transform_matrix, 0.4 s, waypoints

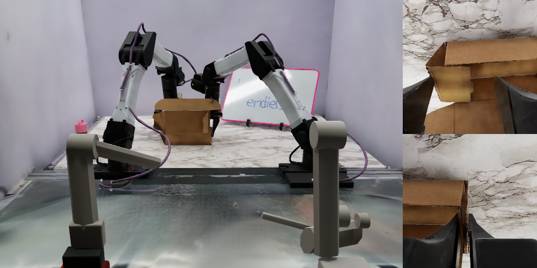R 341 2 38, 19 3 -98, -2 -100 -3, 8. L 362 158 66, 9 -8 -99, -4 -100 7, 82. Camera -1078 50 461, 96 -1 -29, -1 -100 0
right matrix: 0.981 -0.020 0.192 0.341 -0.026 -0.999 0.029 0.002 0.191 -0.033 -0.981 0.038; gripper: 0.008
left matrix: 0.996 -0.037 0.087 0.362 -0.031 -0.997 -0.076 0.158 0.090 0.073 -0.993 0.066; gripper: 0.082

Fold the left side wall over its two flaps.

right matrix: 0.981 0.015 0.193 0.339 0.014 -1.000 0.010 0.000 0.193 -0.007 -0.981 0.034; gripper: 0.000
left matrix: 0.999 -0.030 0.028 0.350 -0.027 -0.995 -0.100 0.146 0.031 0.099 -0.995 0.061
